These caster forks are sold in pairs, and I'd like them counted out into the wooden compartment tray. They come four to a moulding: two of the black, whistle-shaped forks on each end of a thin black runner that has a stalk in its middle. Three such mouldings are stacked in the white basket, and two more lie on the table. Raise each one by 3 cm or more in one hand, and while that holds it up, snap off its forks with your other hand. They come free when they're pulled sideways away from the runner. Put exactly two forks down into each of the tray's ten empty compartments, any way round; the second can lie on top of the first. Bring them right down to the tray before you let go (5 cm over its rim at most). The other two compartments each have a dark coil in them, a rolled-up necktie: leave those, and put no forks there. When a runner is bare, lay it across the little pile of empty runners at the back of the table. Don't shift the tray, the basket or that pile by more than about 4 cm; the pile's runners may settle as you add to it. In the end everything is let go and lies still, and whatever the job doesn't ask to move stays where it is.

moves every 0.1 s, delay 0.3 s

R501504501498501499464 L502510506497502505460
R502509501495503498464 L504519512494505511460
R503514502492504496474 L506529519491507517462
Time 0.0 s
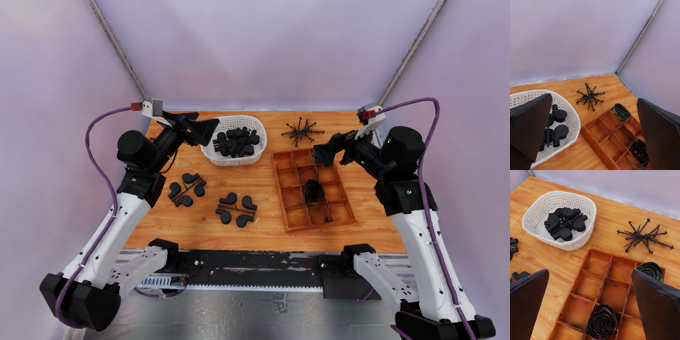C559 R550628350452520585588509547090 L462613362555479581571461441089

R505517503490506495500 L507531522491509521489
R506518503489507494500 L508528520493510523493
R507514503490508493500 L508527519494512523500
R508511503491508493500 L507529519493512524500
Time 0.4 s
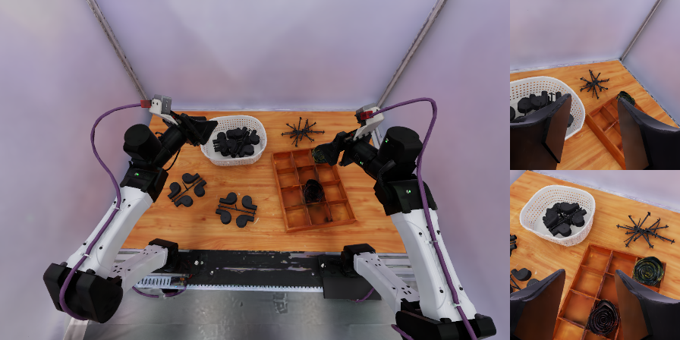C559 R550631350453525585588510546054 L463622367559492580572462443044

R509511504491508493500 L506530520493512525500
R509512504491509493500 L506532519492512525500
R509513504491509493500 L506532519492513525500
R508512503490508493500 L507533518492513524500
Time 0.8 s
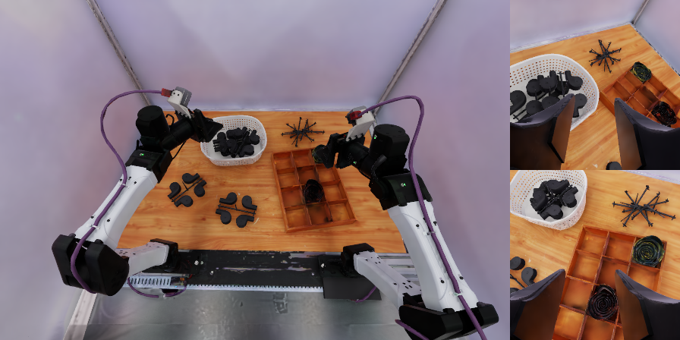C559 R551638350460538583591511539054 L466632374566514574574470439040

R509511504490509493500 L508534517491514524500
R509511504490509493500 L508535515491514524500
R508512503490509494500 L509534515491514525500
R508513503490509494500 L507535516491514525500
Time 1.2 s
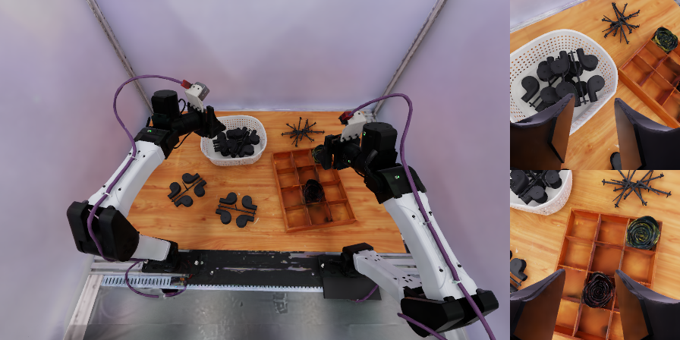C559 R553645350468551580594508533054 L467643382567537565574480436040

R509512503490510494500 L505535517491513525500
R507505503494508496500 L500525509493509519500
R506504503494507496500 L499523507493508518500
R506502503495507496500 L498519505494508516500
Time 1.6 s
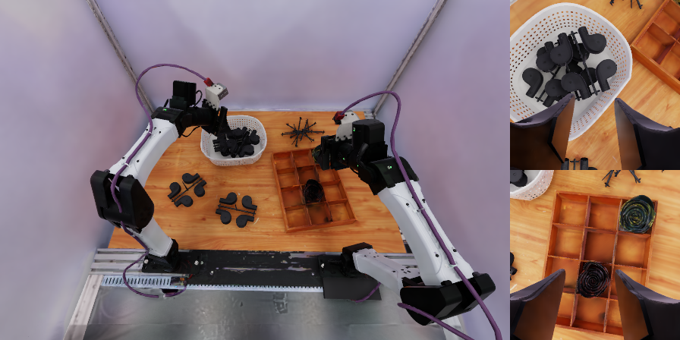C559 R554651351476562575596505526054 L471654389564558551569488428040

R505502504495506496500 L501514510496508515500
R503501503497505497500 L501513506497507512500
R504500502498505498500 L499513502496506511500
R503498503499505498500 L499509502497505510500
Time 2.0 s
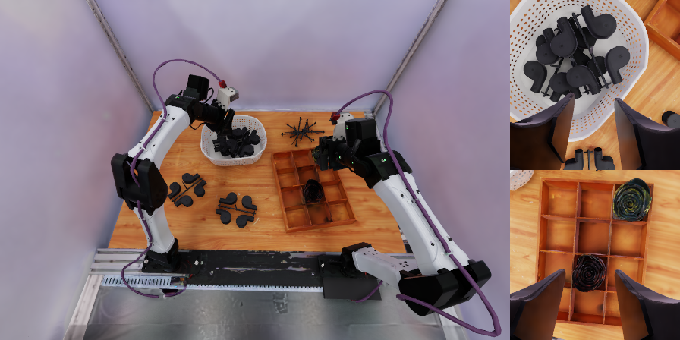C559 R556655351483569571598503521054 L472662393557571541565492424040

R503498504498505498500 L500504505498505508500
R502498504498504498500 L501505504498505508500
R502497504498504498500 L501507503497504507500
R502496503499504499500 L501506502498504507500
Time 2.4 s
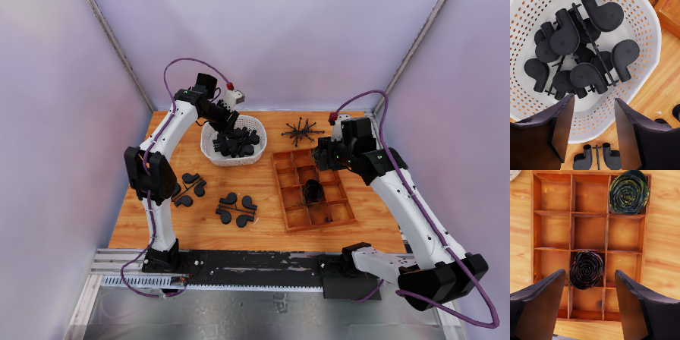C559 R557657351487572568598501518054 L473667395551578535562495422040

R502496503499504499500 L501506502498504506500
R502496504500503499500 L500504502498504506500
R502495504 L500501501499503504500
R501494504 L500499500500503503500
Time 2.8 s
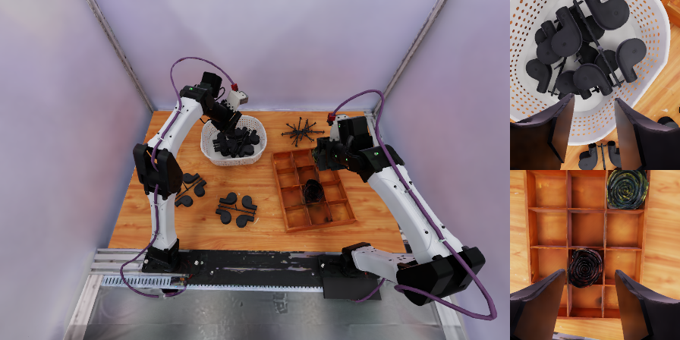C559 R557659351489575566599500516054 L473670397547582532560496420040

R501493504 L500498497500503502500
R501493504 L501496498
R501493504 L501496499
R501493503 L502496500
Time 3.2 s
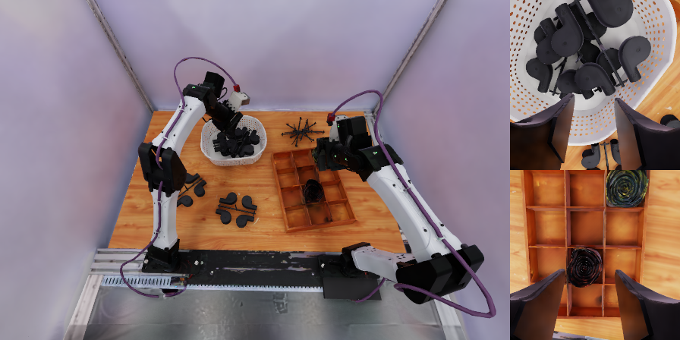C559 R557660351490576565599500515054 L473671398545584530559497420040

R500495502 L502496500
R500498501 L501498500
hold
hold
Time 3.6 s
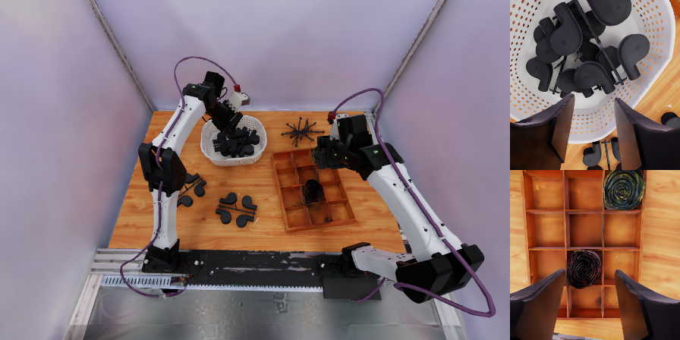C559 R557658352491575566599499514054 L473671398545584529558497419040

hold
hold
hold
hold
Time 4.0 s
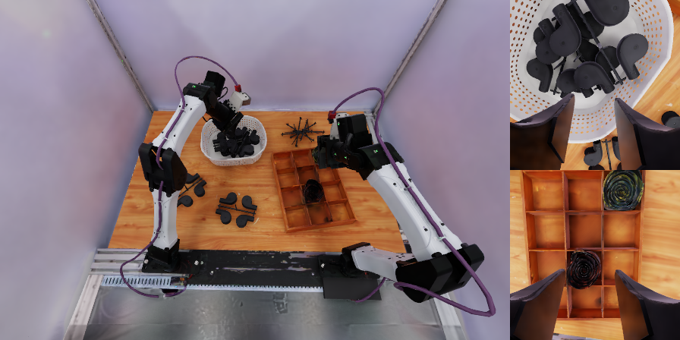C559 R557658352492575566599499513054 L473671397545585529557498418040

L511502506501494500494
L522505511501488500494
L531514516501484500495
L536521518501481499500
L531523519502480499500
L518523518503483499500
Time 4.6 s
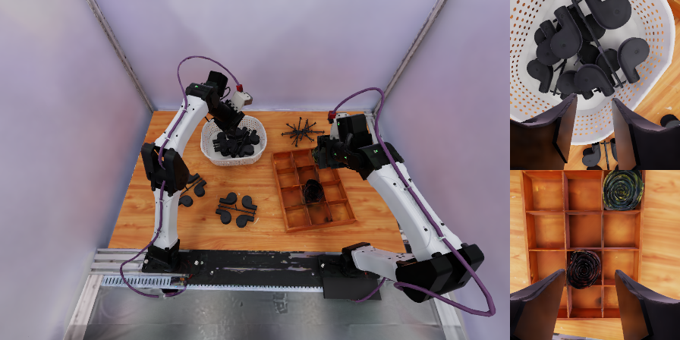C559 R558658352492575566599499513054 L476671398542585531560499420035

L509518517504488498500
L504515514504491497500
L501516510503493497500
L501514508502495497500
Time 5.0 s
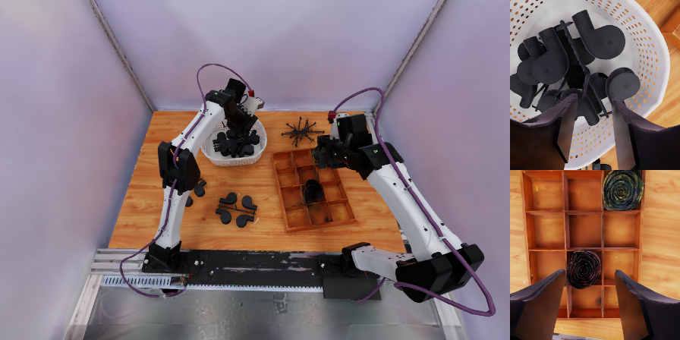C559 R558658352492575566599499513054 L485680400537587534569500427034

L501509507503496497500
L501504508504496497500
L501506506503496497500
L500505505503496498500
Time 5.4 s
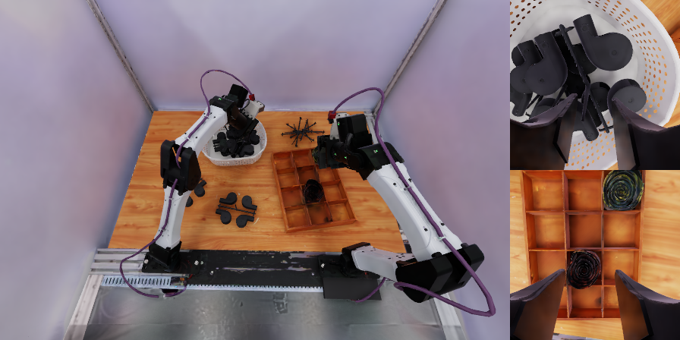C559 R558658352492575566599499513054 L486686402535587535571500430034

L501503505503496497500
L500499505503497497500
L501496504503497497500
L501494504503497497500
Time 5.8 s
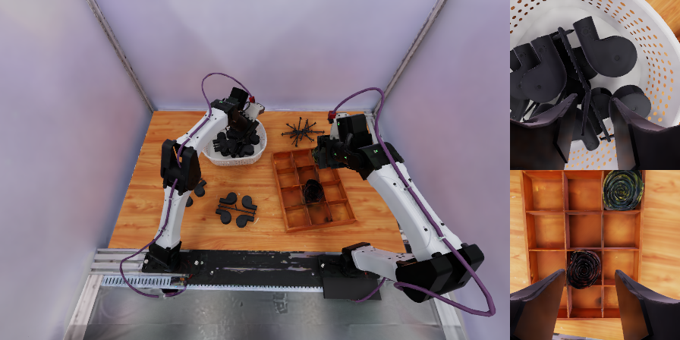C559 R558658352492575566599499513054 L486690402535586536572500430034

L500494503502497497500
L500495503502497498500
L500495502502497498500
L499494502502497498500
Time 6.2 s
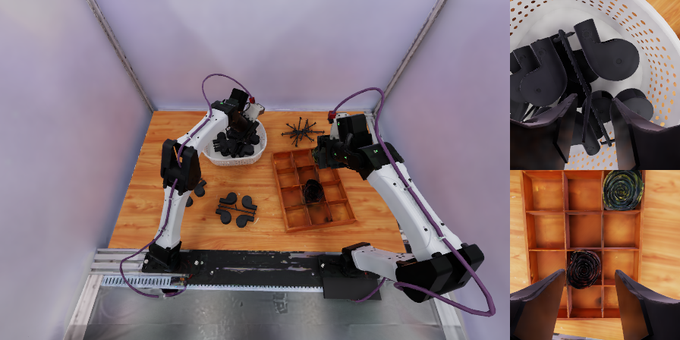C559 R558658352492575566599499513054 L486690403535586537572500430034

L499493501502498498500
L499489502502499498500
L499487503503499499500
L499489503
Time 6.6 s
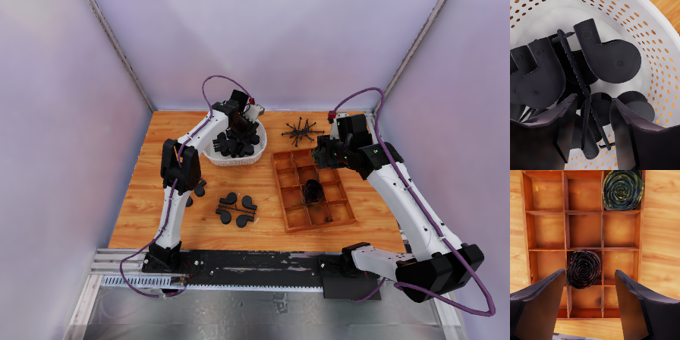C559 R558658352492575566599499513054 L486692403535586537573499432034

L499492502
L499497502
hold
hold
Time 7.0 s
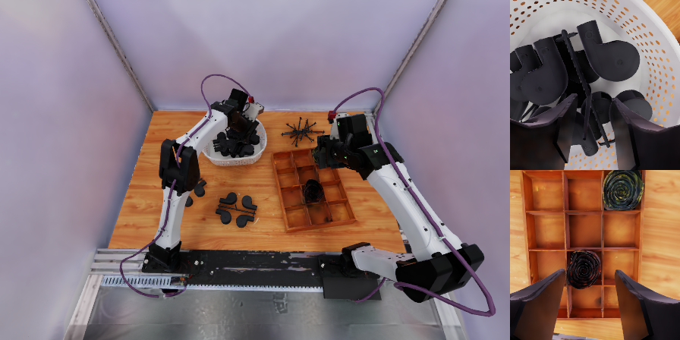C559 R558658352492575566599499513054 L486690403536585539574500432034

hold
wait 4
L500501500499500500466
L500501500499500500466
L500502500499501500478
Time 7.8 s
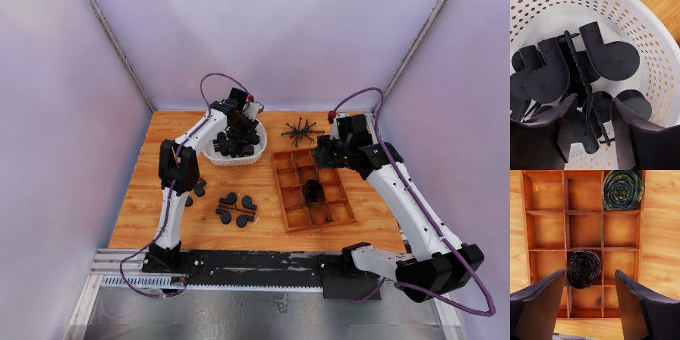C559 R558658352492575566599499513054 L486689403536584540574500432034

L501503499
L500504498
L501505498
L501506498
